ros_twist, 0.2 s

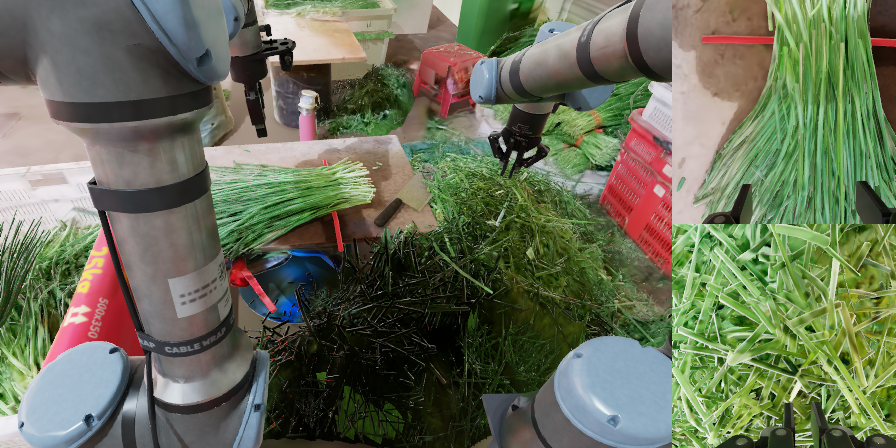R 570 -400 96, -1 0 -100, -57 -82 0, 15. L 597 175 203, 1 -8 -100, -99 -15 0, 71. Camera -188 23 658, 72 -1 -69, -1 -100 0

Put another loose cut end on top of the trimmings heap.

right_twist: {linear: {x: 0.000, y: 0.000, z: 0.000}, angular: {x: 0.00, y: 0.00, z: 0.00}}
right_gripper: {position: 0.015}
left_twist: {linear: {x: -0.008, y: 0.157, z: 0.155}, angular: {x: 0.00, y: 0.00, z: 0.00}}
left_gripper: {position: 0.087}
